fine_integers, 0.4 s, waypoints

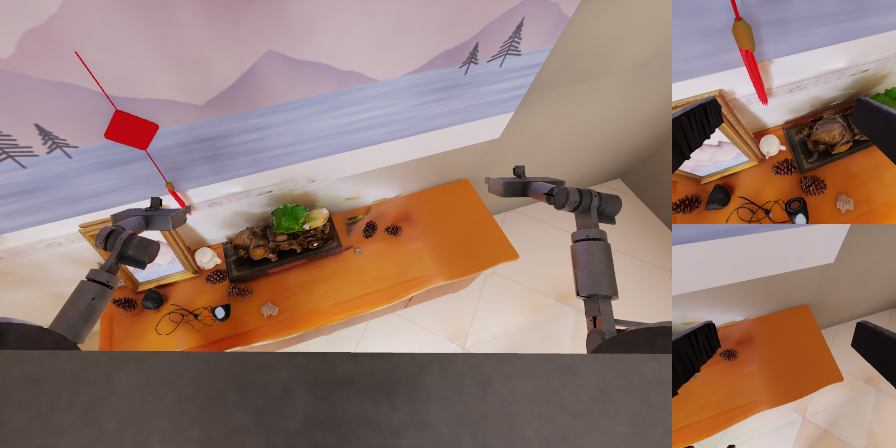R 703 -534 563, 72 -3 -69, 0 -100 4, 96. L 624 527 506, 73 -1 -69, -1 -100 1, 96. Base. Camera 64 0 1369, 51 0 -86, 1 -100 0
70317,-53406,56311,28526,186,12204,9600,62439,52650,50614,28751,-50,12356,9600,0,0,0

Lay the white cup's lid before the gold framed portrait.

70317,-53406,56312,28528,189,12201,9600,62438,52650,50615,28750,-44,12354,9600,998,333,-414
